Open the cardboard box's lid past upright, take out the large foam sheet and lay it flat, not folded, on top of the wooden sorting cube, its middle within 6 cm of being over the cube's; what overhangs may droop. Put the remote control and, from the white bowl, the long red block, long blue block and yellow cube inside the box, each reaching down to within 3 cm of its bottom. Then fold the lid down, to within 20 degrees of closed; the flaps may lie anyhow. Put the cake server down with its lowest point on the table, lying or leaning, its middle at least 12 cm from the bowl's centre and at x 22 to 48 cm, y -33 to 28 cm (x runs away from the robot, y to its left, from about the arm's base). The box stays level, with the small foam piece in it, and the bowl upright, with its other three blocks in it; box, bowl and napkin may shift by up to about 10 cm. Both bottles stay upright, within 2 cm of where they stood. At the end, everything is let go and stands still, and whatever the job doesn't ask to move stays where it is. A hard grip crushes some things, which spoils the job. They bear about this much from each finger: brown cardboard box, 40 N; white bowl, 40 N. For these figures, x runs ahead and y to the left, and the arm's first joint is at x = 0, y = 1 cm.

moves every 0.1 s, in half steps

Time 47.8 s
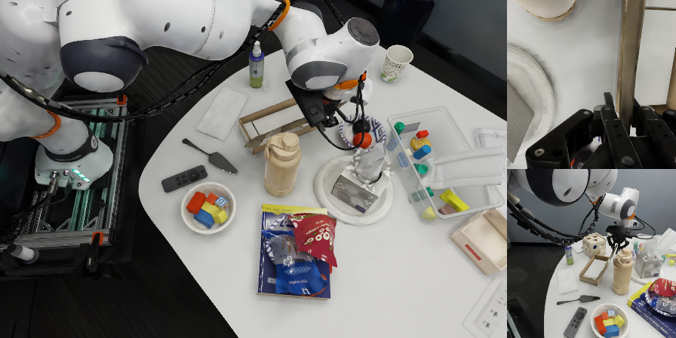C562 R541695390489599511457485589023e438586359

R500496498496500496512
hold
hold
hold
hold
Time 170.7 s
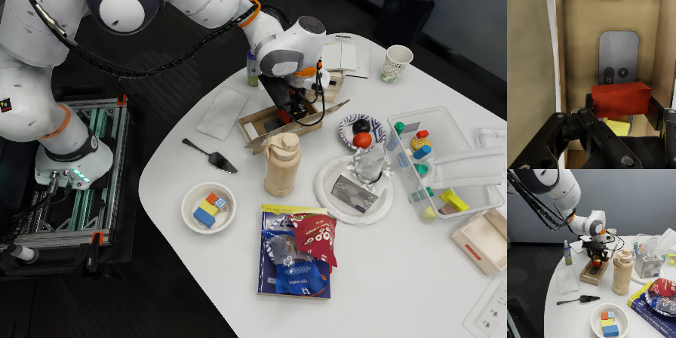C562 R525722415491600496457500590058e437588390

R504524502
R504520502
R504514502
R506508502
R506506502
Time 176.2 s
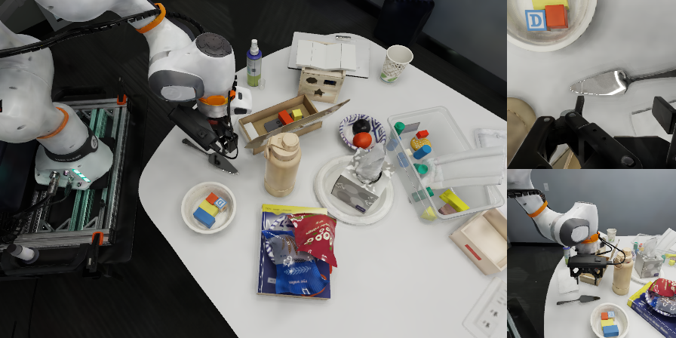C562 R469700371490599496426496567076e390554368

R493494422502482496500
R497494418502482496500
R500496408502480498500
R503496422502484498500
R503496418502484498500
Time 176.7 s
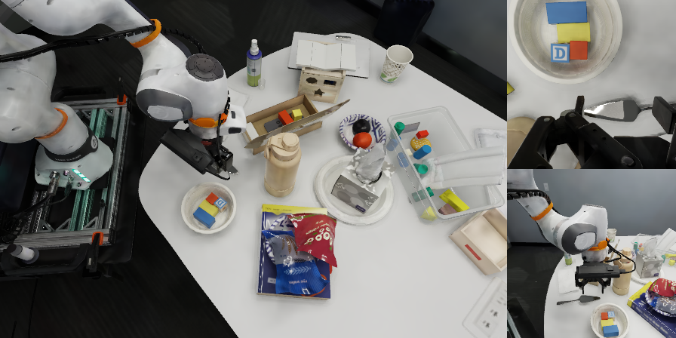C562 R466700357490599495421495561076e387554365

R503496414502482496500
R502496404502480496500
R505496418502482496500
R505500416502482498500
R505502414502482498500
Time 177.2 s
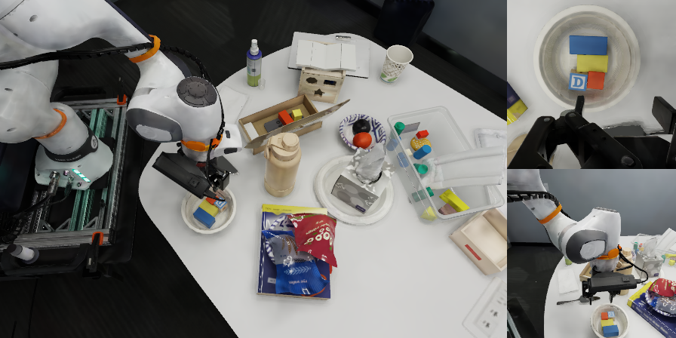C562 R464700343490599496416494554076e387554363

R506506409500482498500
R509506415500484498500
R512522433500488498500
R517532451498490498500
R520540463498492498500
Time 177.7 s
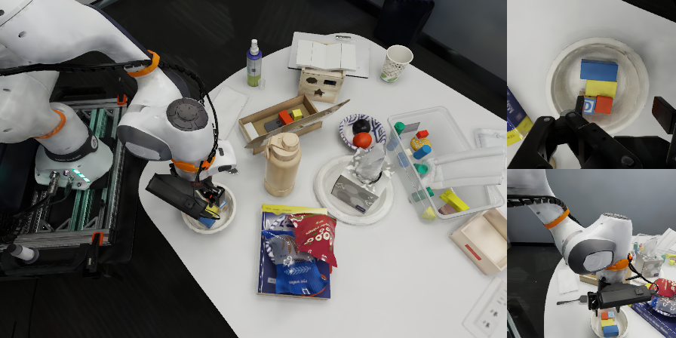C562 R462702333491600496413494549076e387554361

R520540469498492500500
R518536471500494500500
R518530473
R522526473
R522524473
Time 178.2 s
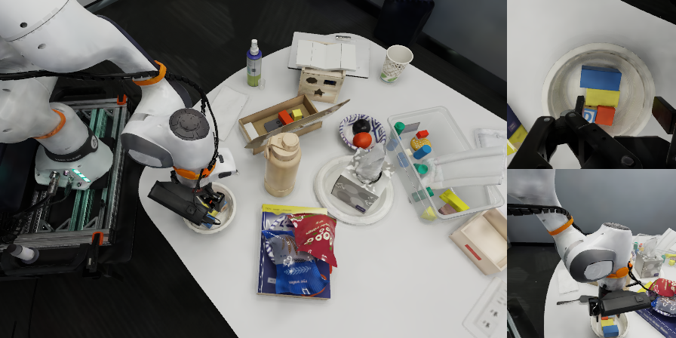C562 R461708331491599496412494547076e394556361

R522524473
R522520475
R525516476
R525510478
R525506478
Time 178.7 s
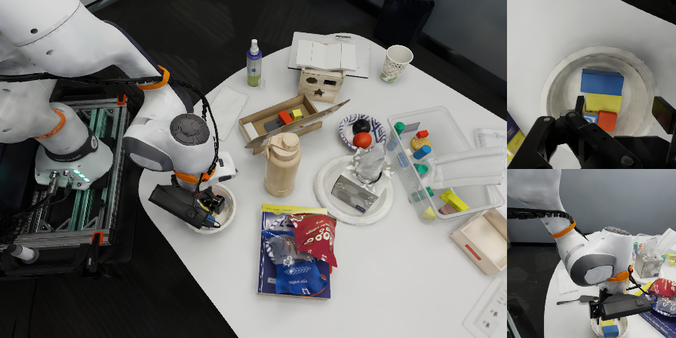C562 R461710330490599496412494547076e397556360

R525504480
R525504480
R521506483
R513506489
R508506495
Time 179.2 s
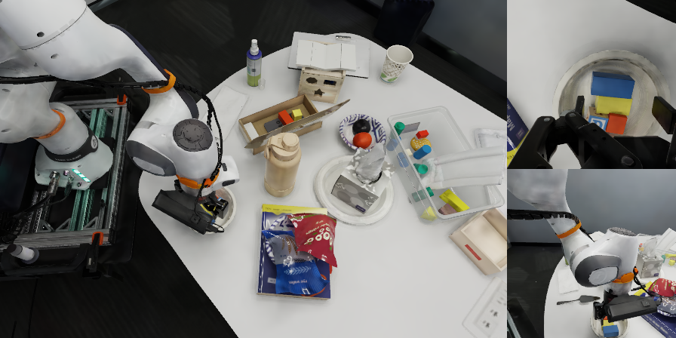C562 R463711327492600496412494547076e399557360

R504502502
R500500504
R498496504
R498496502
R498496502
R498496502
R498496502
R498496502
R498496502
R498496502
R494512504502504500500
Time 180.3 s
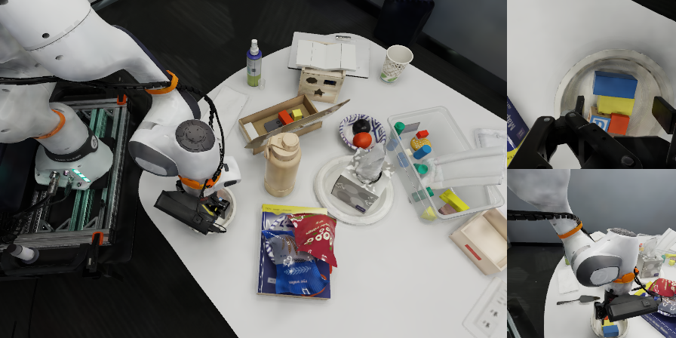C562 R464711327491600496411494546076e400558360

R492528506504510502500
R490546505504508504500
R490558501502504504500
R492562497
R494552496
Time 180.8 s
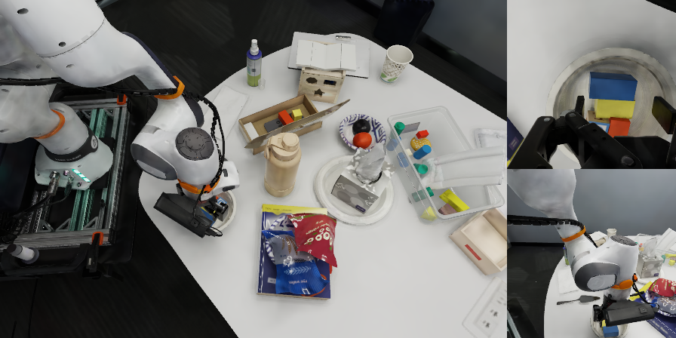C562 R463717329491600499414493550076e405559360

R496544494
R500538494
R502534494
R502530494
R502528494
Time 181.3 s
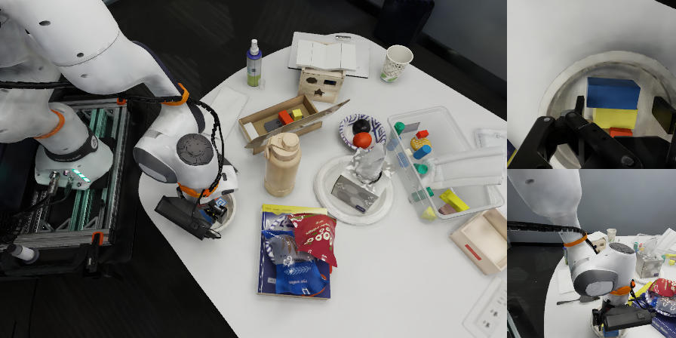C562 R462721329491600498414493550076e409562359

R504530494
R504530494
R504528494
R504524494
R504518494
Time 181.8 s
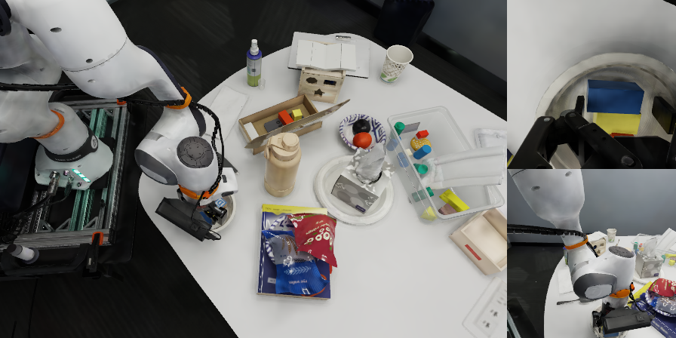C562 R462724329491600498414493550076e412563359

R504516494
R504514494
R504512494
R504512496
R502510496
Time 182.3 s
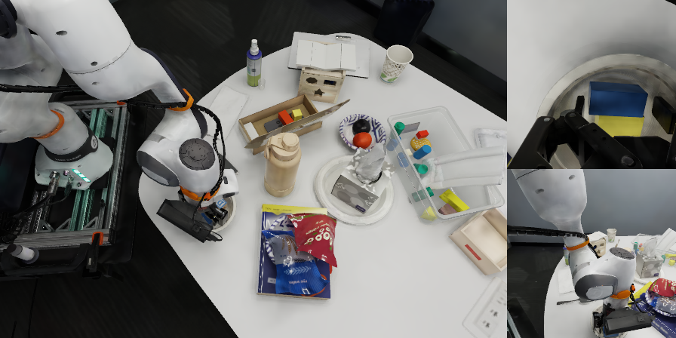C562 R462725328490599498414492550076e413564359

R502506498
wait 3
R498496500
R498496500
R498496502
R498496502
R500496502
R498496502
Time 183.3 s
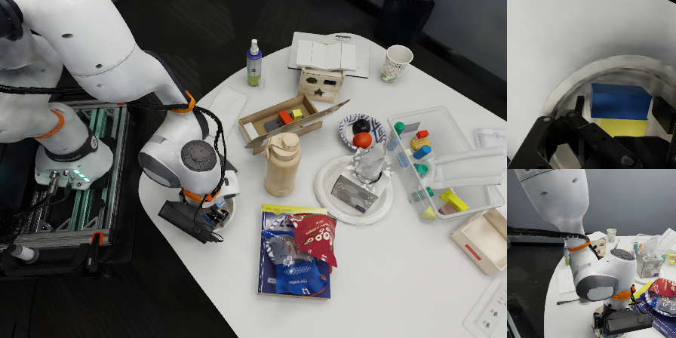C562 R462726328490599498414492550076e414565358

R498496502500500498477
R500496502500500498477
R498496502500500500462
R496496502502500500471
R496498502502500500474
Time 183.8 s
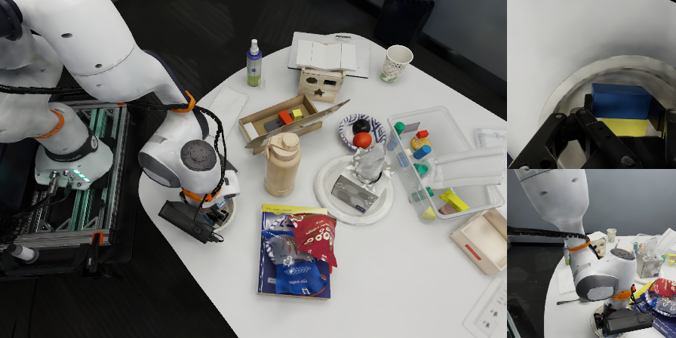C562 R463726328490600498413493550060e414564358

R496498502502500500474
R498474504500500500474
R500450504
R502414506
R501386508
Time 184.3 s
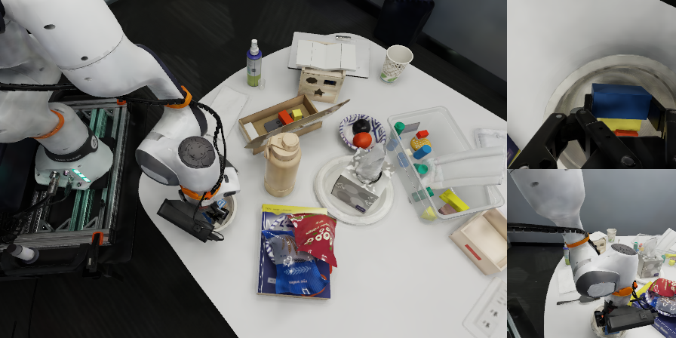C562 R463722328491600498413493549060e410562359

R502394536500508502490
R502412564500514500490
R499436584500516500490
R500458594500518500490
R502470598498518500490
